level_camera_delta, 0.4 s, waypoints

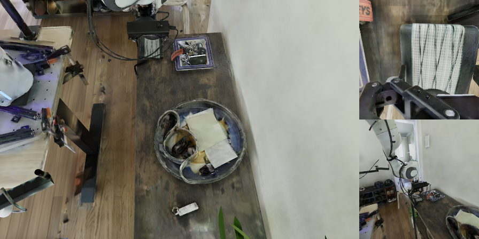R -118 681 674, -2 100 2, -100 -2 -7, 88. Camera 700, 0 89 45, 100 0 0

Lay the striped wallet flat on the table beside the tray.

R509512501497501498500
